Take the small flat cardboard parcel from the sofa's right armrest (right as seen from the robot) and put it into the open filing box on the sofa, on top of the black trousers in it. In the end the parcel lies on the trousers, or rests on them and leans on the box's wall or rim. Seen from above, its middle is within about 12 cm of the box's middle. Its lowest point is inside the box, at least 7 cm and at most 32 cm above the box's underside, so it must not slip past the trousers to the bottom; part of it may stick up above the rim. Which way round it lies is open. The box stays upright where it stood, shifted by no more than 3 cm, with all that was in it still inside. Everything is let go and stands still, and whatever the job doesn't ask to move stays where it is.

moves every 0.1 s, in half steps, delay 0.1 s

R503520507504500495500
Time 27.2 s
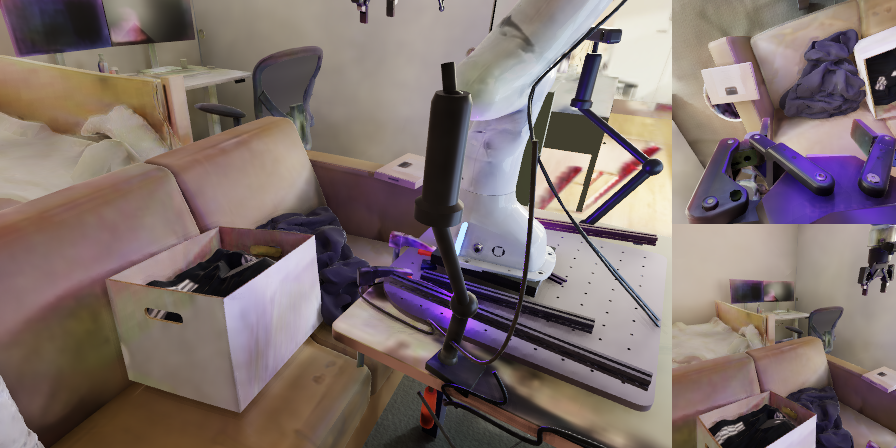C528 R522515534503599514426512434088e587452425

R505540514507498493500
R510578527516498485500
R512606538522498479500
R516634546528498476500
R520652551530498472500
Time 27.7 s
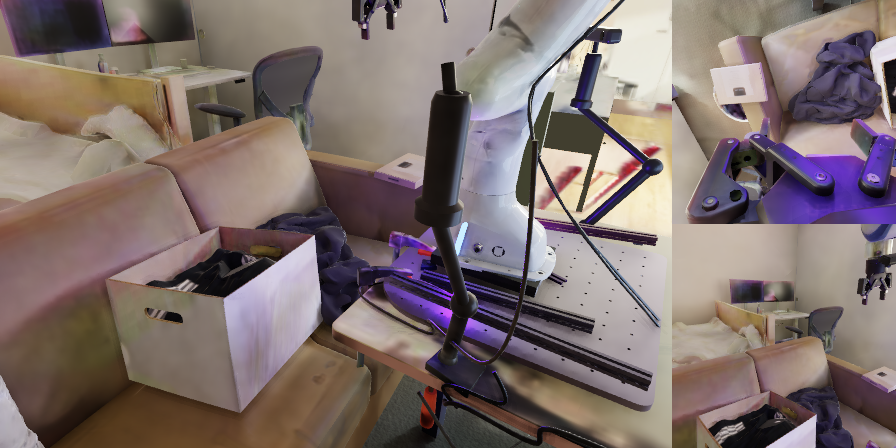C528 R524528538513597521429524434088e584452427

R522660555531496471500
R522662555532496469500
R519662556533496472500
R516662556533496472500
R513662557532496473500
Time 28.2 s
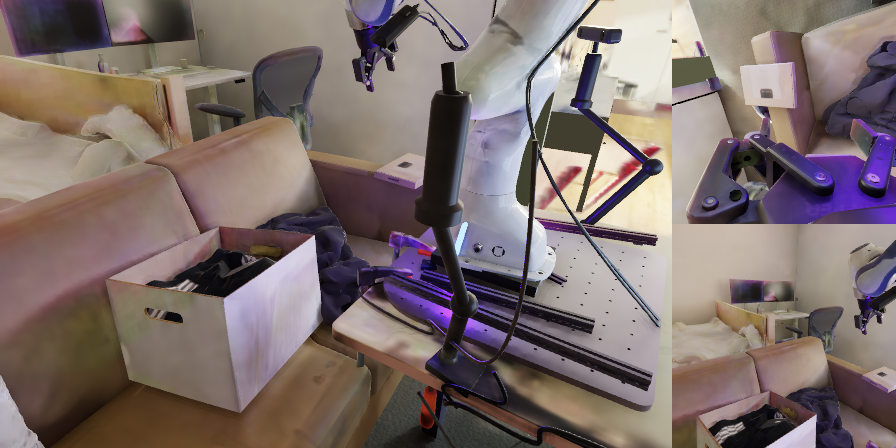C528 R529555547530587539438549439088e574450435

R512664558529494474500
R509666559529494474500
R507670562528496476500
R502670566528496476500
R503668571529498474500
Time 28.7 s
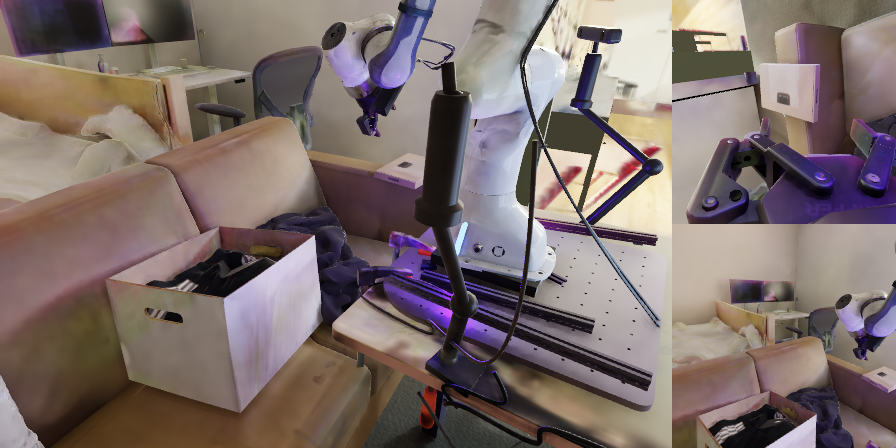C528 R534585554544570556452571448088e557453457

R504668577531498471500
R501670577534496470500
R497660572533496472500
R498652568532496473500
R498622560525496479500
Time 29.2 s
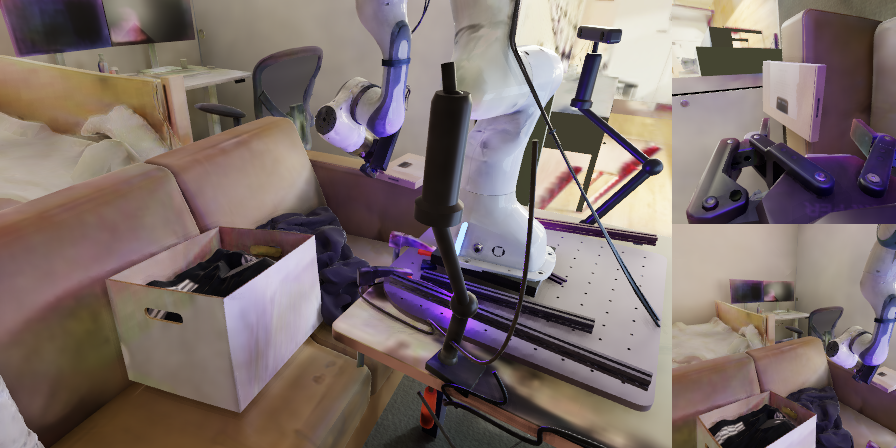C528 R538614563554550567468586461088e537472483

R497596555522496484500
R497554545517498490500
R494522535512498494500
R493502527508498499500
R493490520507498500500
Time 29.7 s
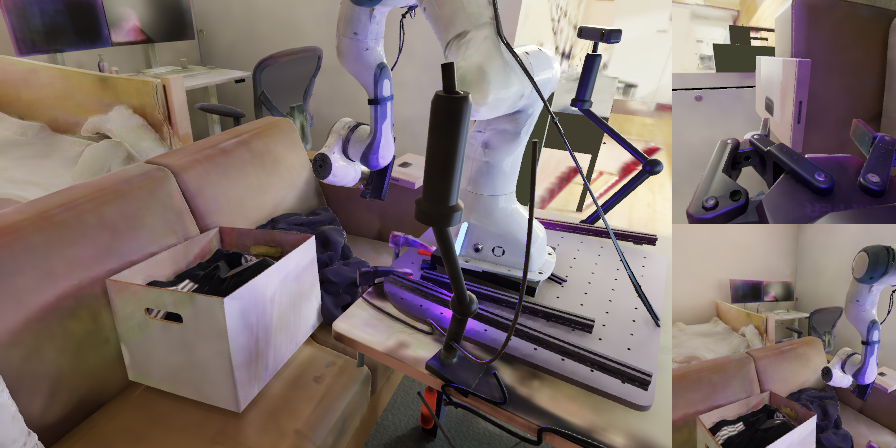C528 R538630569558540571477592468088e525490494

R495488516507498500500
R498488513
R499492509
R499496504
hold
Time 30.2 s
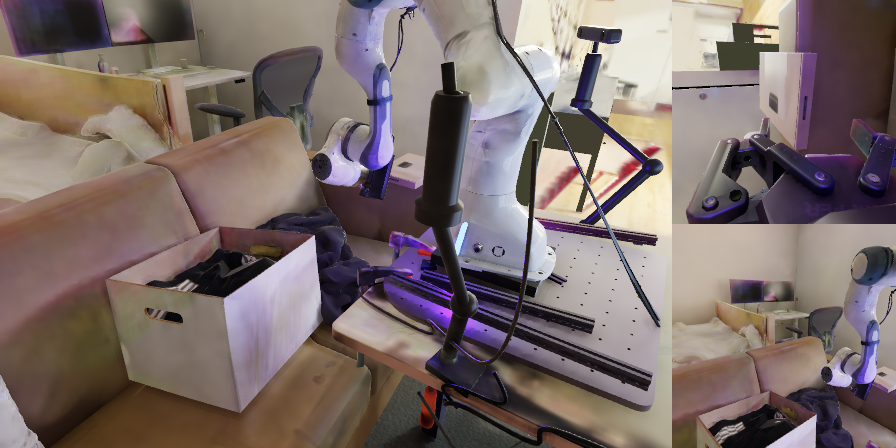C528 R538629571557538573477593470088e525491494

hold
hold
hold
R511510515506500495500
R522516531513502489500
R532528551520502482500
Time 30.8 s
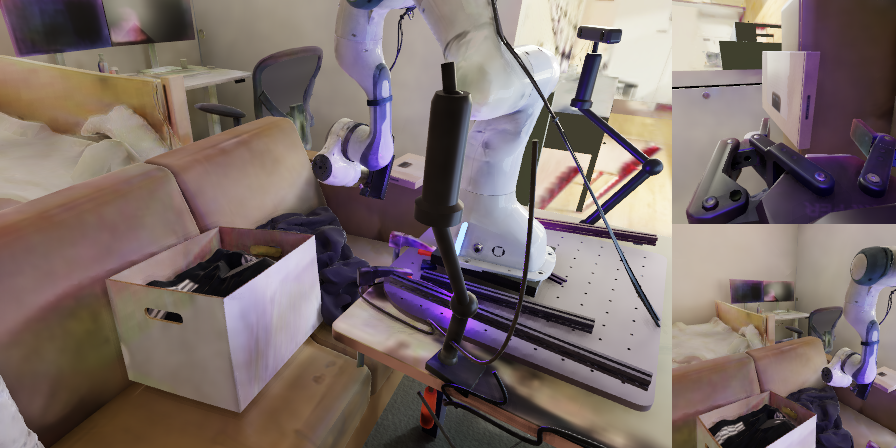C528 R538628572557535574478594472088e524492494

R538540564525500479500
R540544571525500479500
R540544571524500480500
R538536570522500484500
R536528566518500486500
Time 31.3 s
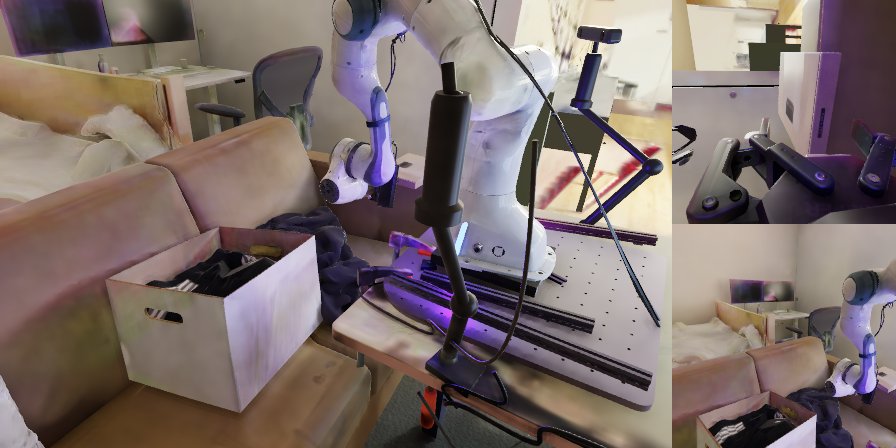C528 R547632582561517578490599487088e520506498

R534520559515500489500
R530516554511500491500
R519514536506500495460
R510512520504502498460
R504510508501502498460
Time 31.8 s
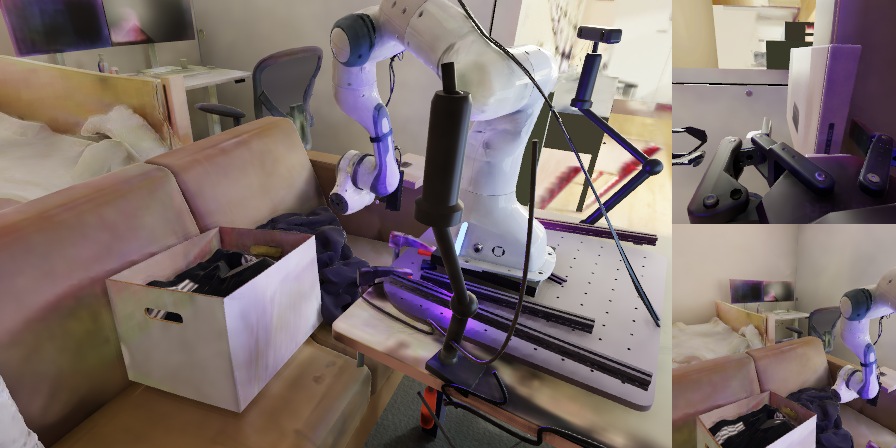C528 R552634592561506579497600495080e519517501

R503508502500502500460
R504506501500502500460
R503506500500502500460
R504504498500502500460
R504504498499502502465
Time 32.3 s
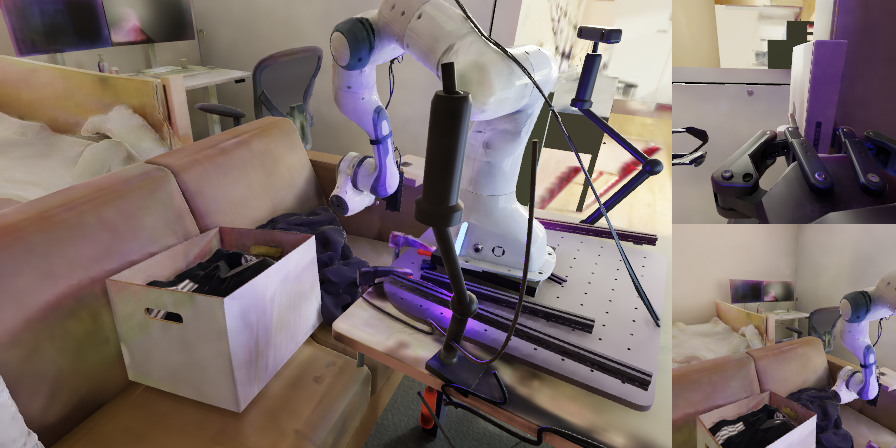C528 R552635593561505579497600496031e519519501

R503502500499502502473
R503500500499502502474
R503500500499502502474
R503500500499502502474
hold
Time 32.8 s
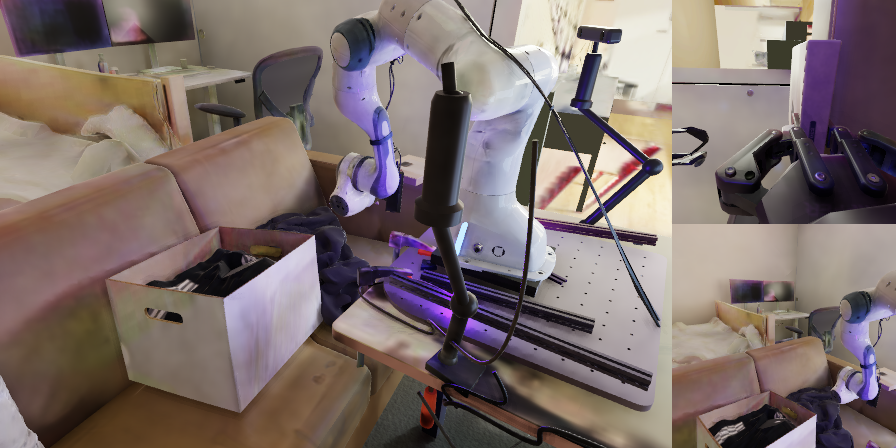C528 R553636593561505579497600496026e519519502

hold
hold
hold
hold
hold
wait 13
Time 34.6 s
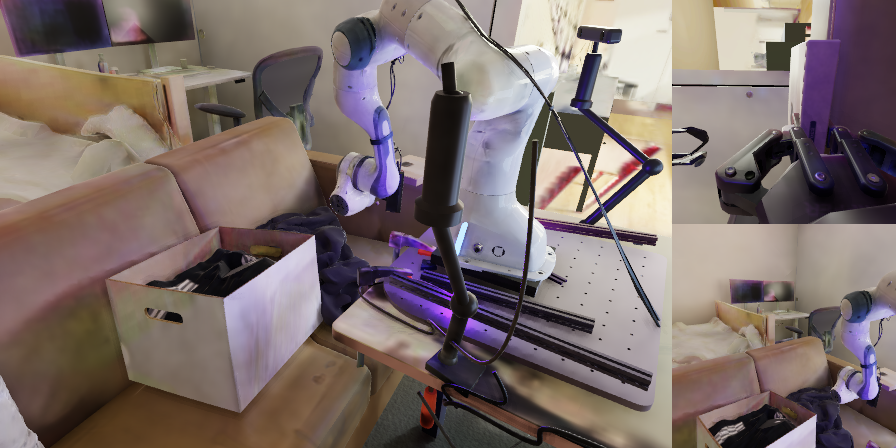C528 R553636593561506579496600496026e520518502

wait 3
R497476498
R495452496497498498490
R488410489494498498490
R481376482492496501490
R463354463489494502490
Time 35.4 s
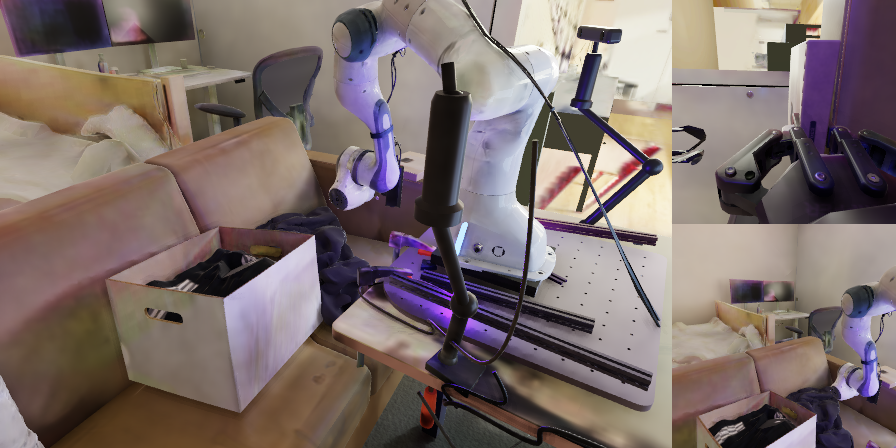C528 R552630592562506578497600494026e520512500

R451344445486492502490
R429360417483490503490
R416378395483490503490
R398412375482490502490
R388438365483490503490
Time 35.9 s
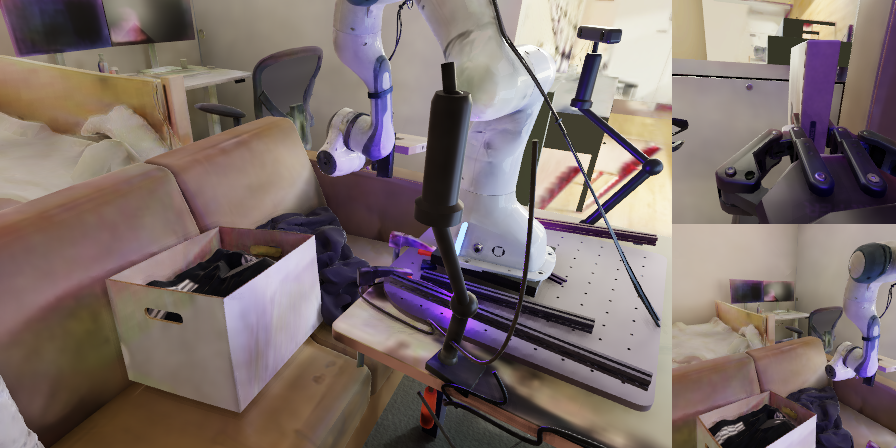C528 R538605580558516580495599484026e523486487

R382462363484490501490
R380474366486490499490
R381480372488492499490
R381478374490492497490
R381476377491494499490
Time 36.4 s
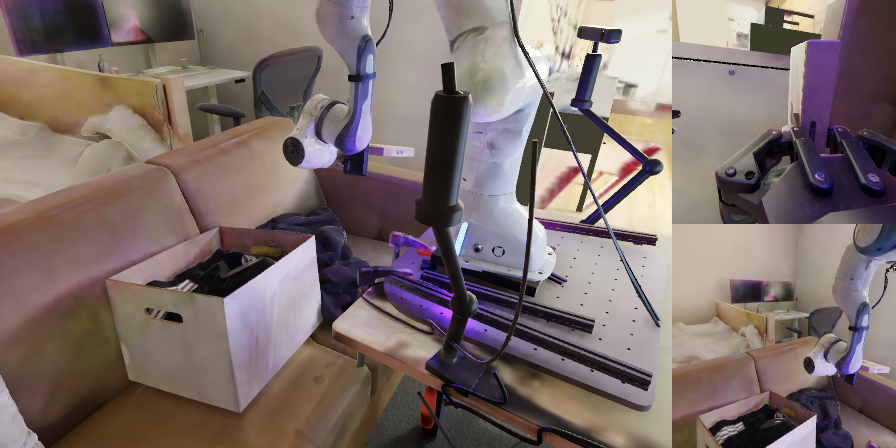C528 R517602555553527580494596472026e522475474

R380476379492494497490
R381476382492494497490
R377478384492494497490
R374480384492494497490
R371482385492496497490
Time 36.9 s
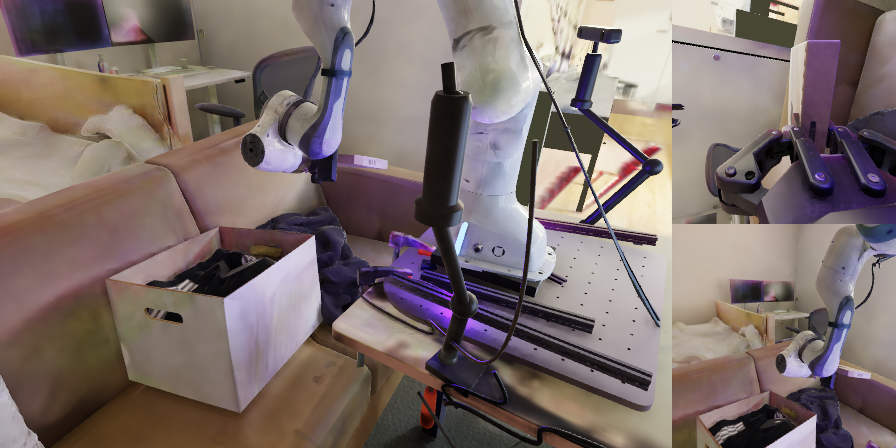C528 R494600529548536580494592462026e519472463

R370484383491496499490
R368486382491496499490
R368492382491496499490
R368498382492498497490
R368506382491498496490
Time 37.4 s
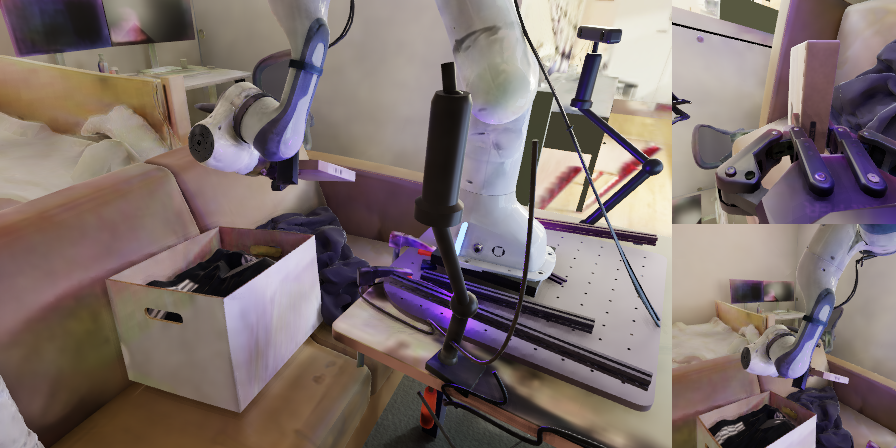C528 R468596502542546578495587452026e514473453

R366512381491500496490
R368522382491500496490
R370530383491500496490
R373542386489500495490
R376552388489500495490
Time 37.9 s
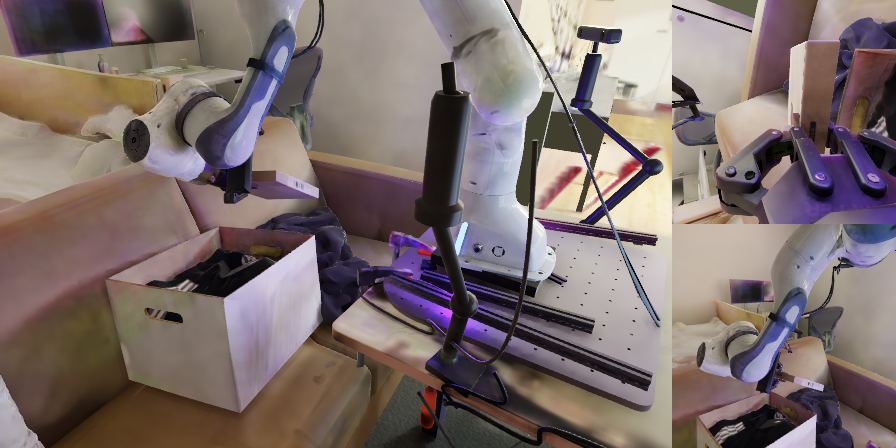C528 R446597481537553576496583444026e507479447

R385564397489500495490
R393570403489502495490
R413568422492504494490
R430564440496504495490
R456548468499506494490
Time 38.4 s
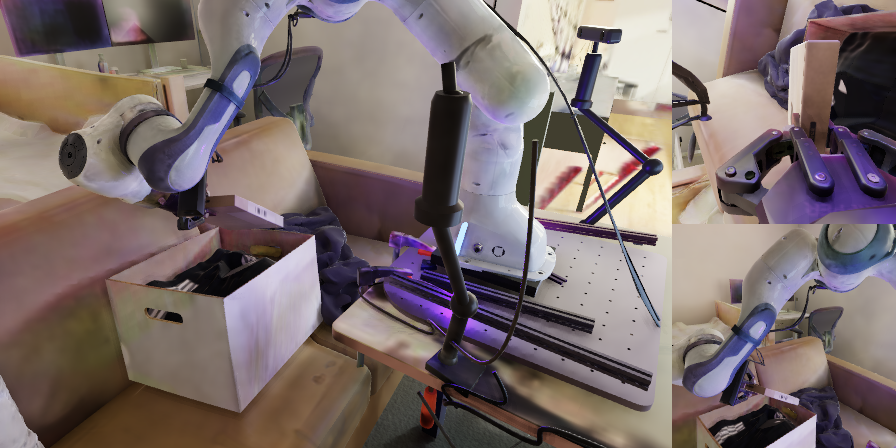C528 R427605461533561572499577436026e497493441

R478532486502506494490
R491520499504508495490
R498512503505508496490
R502510504505508496490
R504510505506506495490
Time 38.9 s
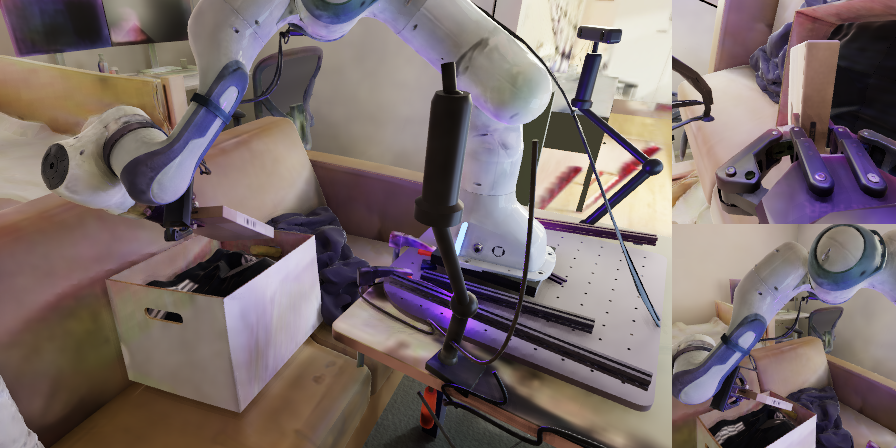C528 R422608458534562571499575434026e494500439

R502512501505504496490
R497510500
R496504499
R496498502
R496494505
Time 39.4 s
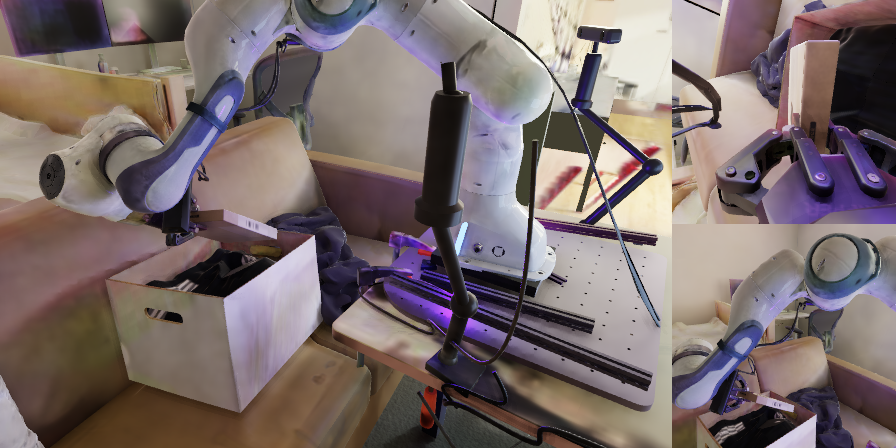C528 R423610458537560571499577436026e493503438

R498494506
R499496504
R502496504
hold
hold
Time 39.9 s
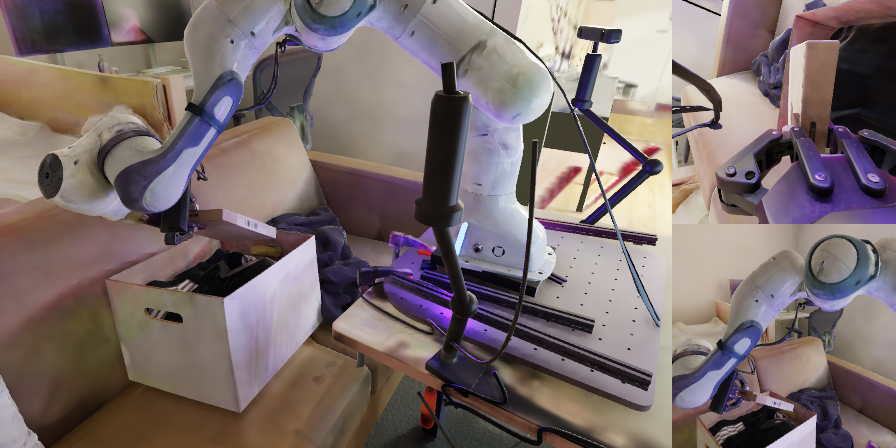C528 R423610458537560571499577436026e493504438

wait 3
R503518500
R504540498
R505564496
R503588492
R500604490
R497610490
R491602491499502504490
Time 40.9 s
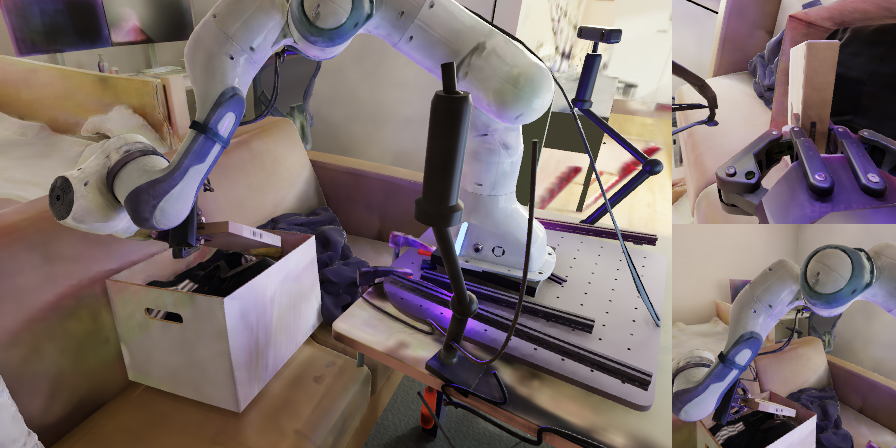C528 R425619458537558572502577437026e491508437

R487594491500504507490
R483568493500504507490
R480546493500502507490
R481534492497502508490
R484528491495502506490
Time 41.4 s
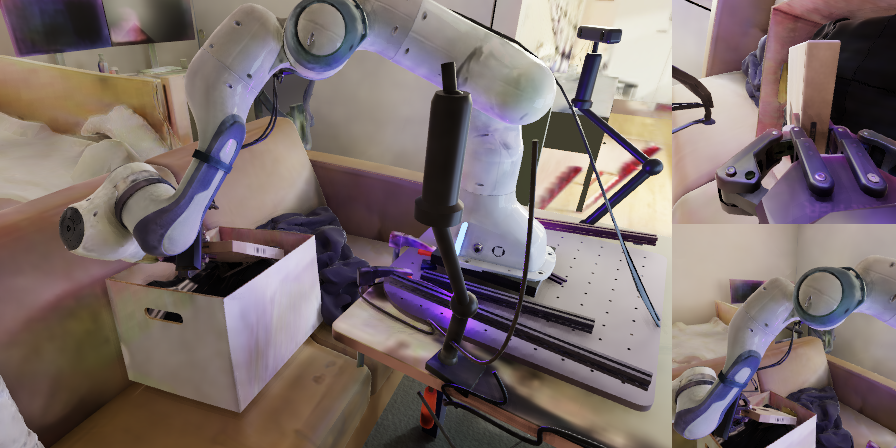C528 R426629457538557573502578438025e489515435

R487528491495502506490
R489528492496502505490
R489528492496502505490
R491524491
R495520494
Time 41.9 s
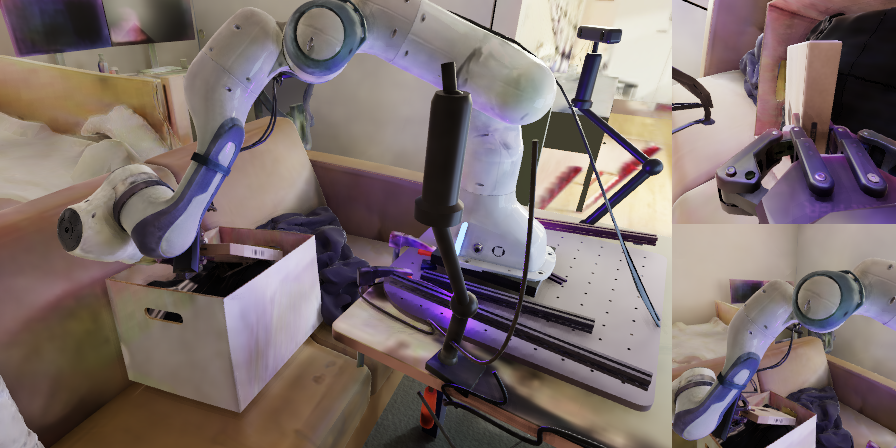C528 R425630457537558573500578438025e489517435

R497514493
R497508493
R499502494
R499500494
hold
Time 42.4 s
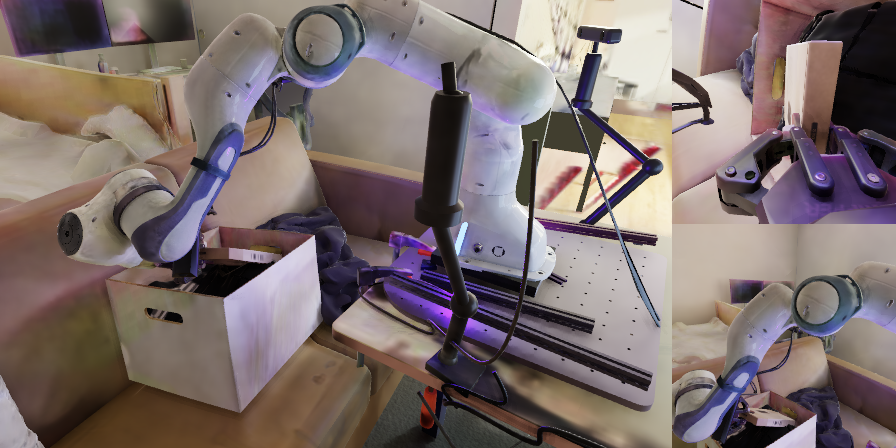C528 R424632457537559572499578437025e489519435

hold
R503502500492502501517
R503504500486502502517
R504508501478504506529
R516502509475508504521
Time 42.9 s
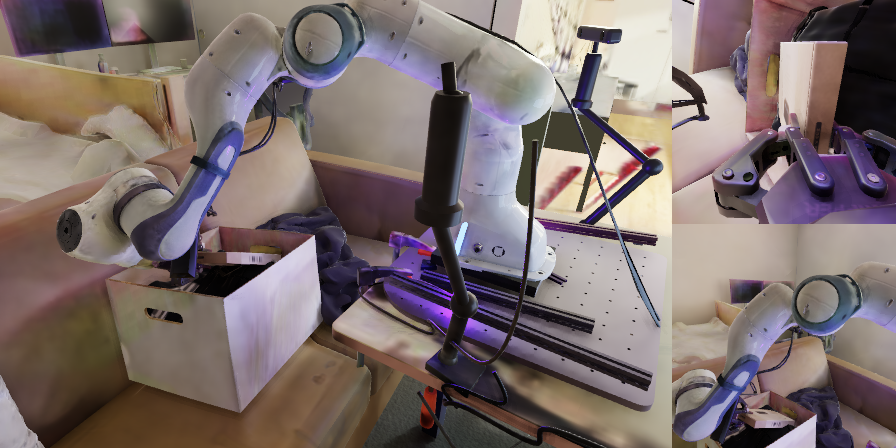C528 R422634455535563569497575434037e489518436

R525502513472510504524
R531502512469510505514
R535502510468510504523
R540504507468508504515
R541506505466508503518
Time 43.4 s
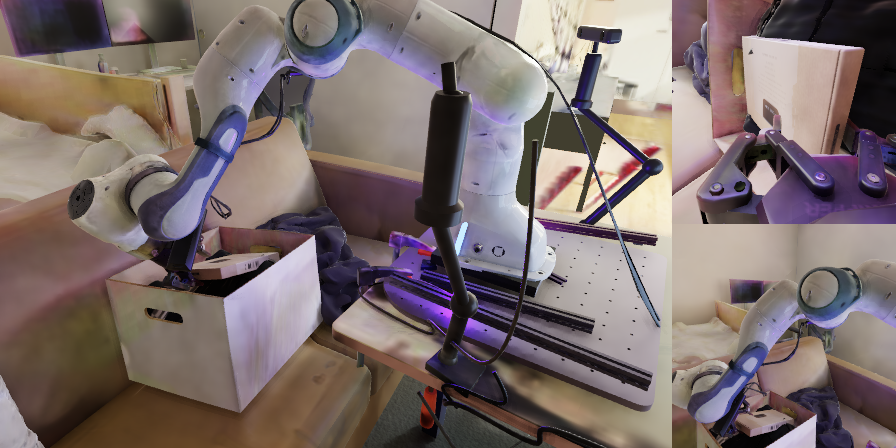C528 R421642454533581549486556418072e490514447

R542506503465506504511
R542504500466506503509
R540504499466506503500
R537498493468506504505
R535494486468506504500
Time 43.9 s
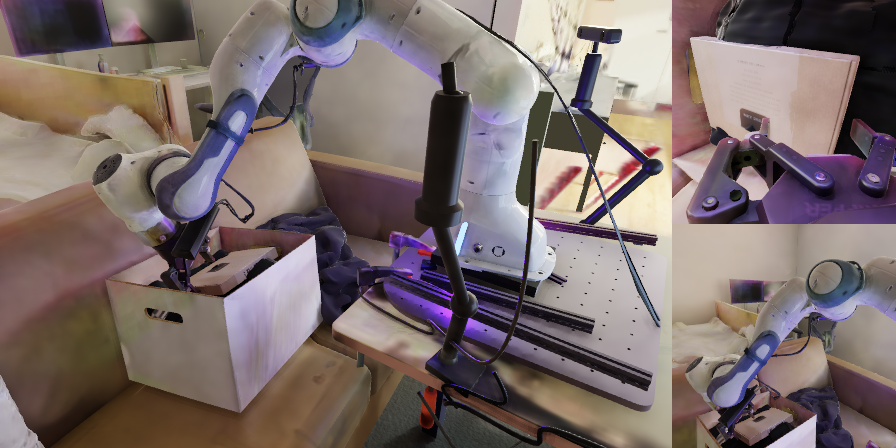C528 R421646451528592528478535409088e493510457

R537448490476504500500
R538404495482502497500
R540362507494498495500
R542338513499496494500
R552334520504496491500
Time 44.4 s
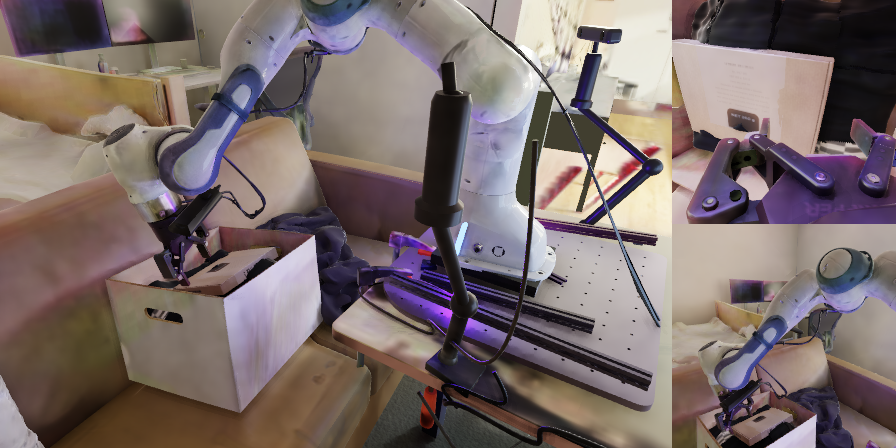C528 R418634447523597511473517405088e498501465

R561338525507496487500
R564366527508496486500
R566394525508496486500
R562436523508496486500
R560466519506498485500
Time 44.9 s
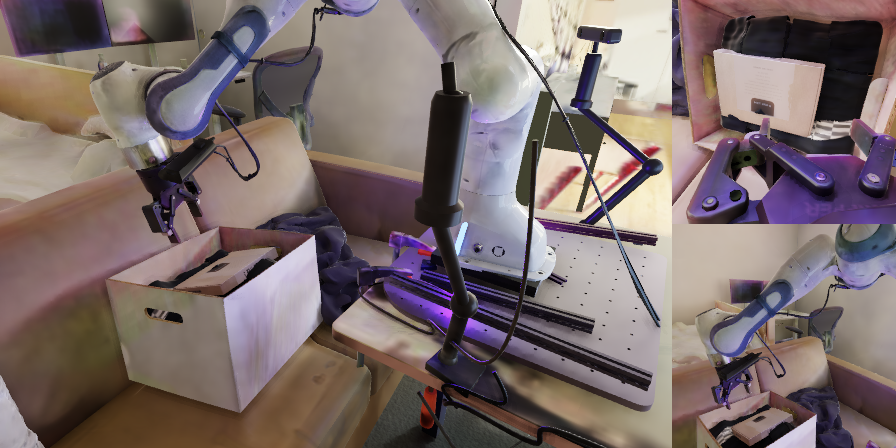C528 R418610449522597511473517405088e505487464

R557486517505498486500
R554492517505498486500
R552492517505498486500
R547490517504498488500
R540488516504498491500
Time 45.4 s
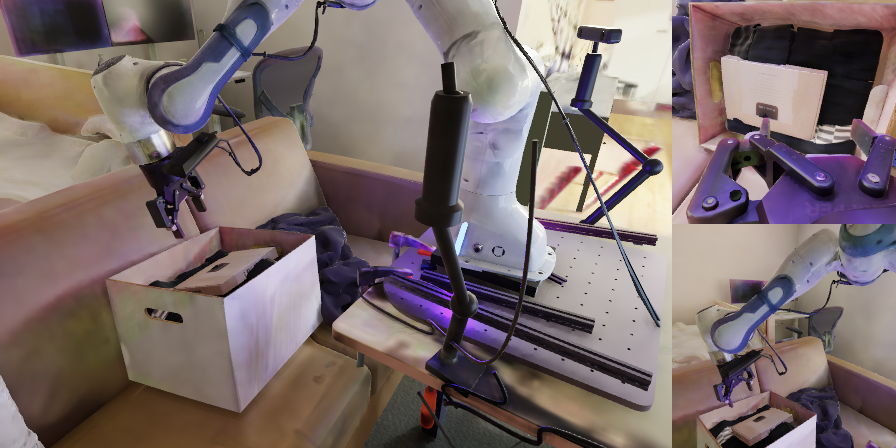C528 R421610449524596512474518405088e507485463

R528488513505498494500
R516492509
R505496504
hold
R496504499
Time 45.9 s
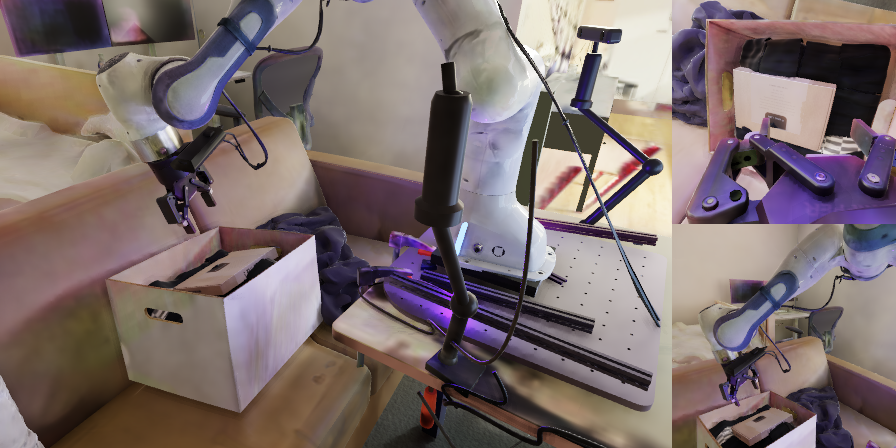C528 R426608451527595514476521405088e509482463

R495504496
R495504496
R495502496
R494502498
R493502500
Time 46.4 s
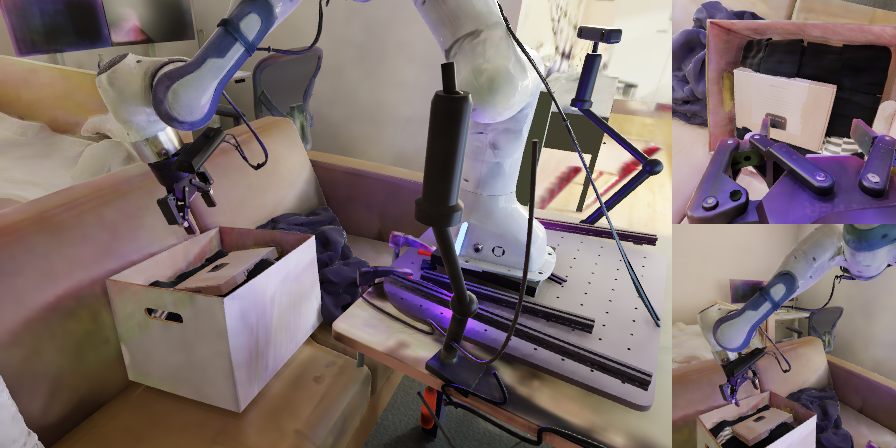C528 R426608451528595515476522405088e508482462

R494502501
R493502500
R494502498
R494502498
R497504498
R497504498
R498504499
R498504499
R498504499
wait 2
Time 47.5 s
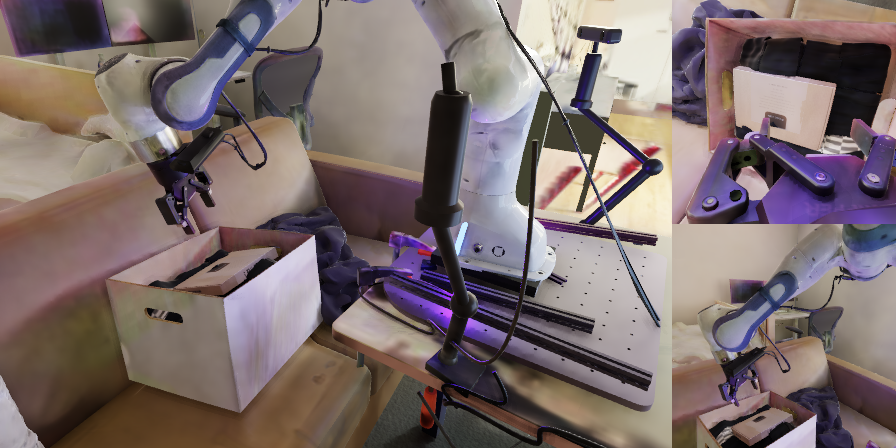C528 R426608451527595514476521405088e508482462

hold
hold
hold
hold
hold
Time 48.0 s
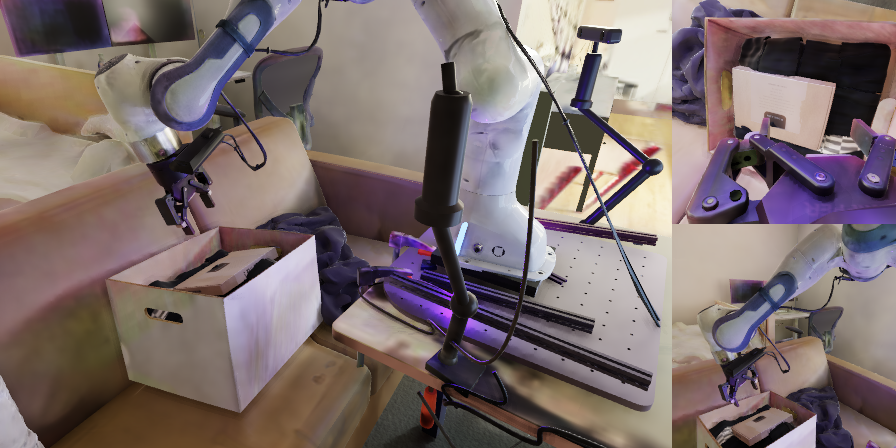C528 R425608451527595514476521405088e508483462

hold
hold
hold
hold
hold
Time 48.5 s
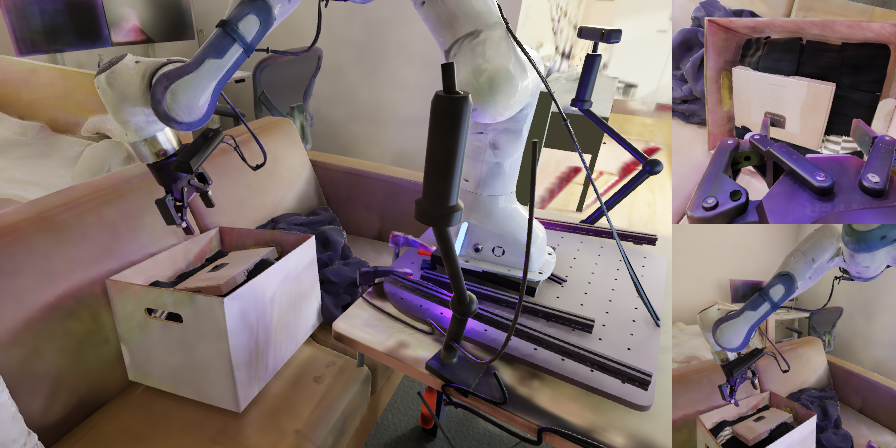C528 R425608451527595514476521405088e508483462

done
